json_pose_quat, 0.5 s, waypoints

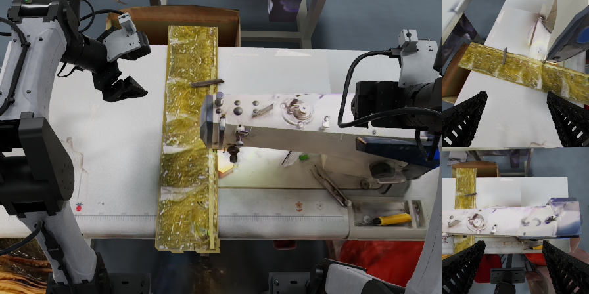R 275 -277 322, 47 -2 -88, -2 -100 1, 93. L 420 158 185, 16 -62 -77, -96 -27 2, 94. Camera -21 15 845, 39 -4 -92, -1 -100 4
{"right": {"position": [0.275, -0.277, 0.322], "rotation": [0.006, 0.970, -0.011, 0.244], "gripper": 0.093}, "left": {"position": [0.420, 0.158, 0.185], "rotation": [0.211, 0.754, -0.564, 0.264], "gripper": 0.094}}

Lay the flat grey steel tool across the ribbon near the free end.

{"right": {"position": [0.275, -0.276, 0.322], "rotation": [0.006, 0.970, -0.010, 0.244], "gripper": 0.094}, "left": {"position": [0.414, 0.153, 0.201], "rotation": [0.221, 0.743, -0.567, 0.278]}}
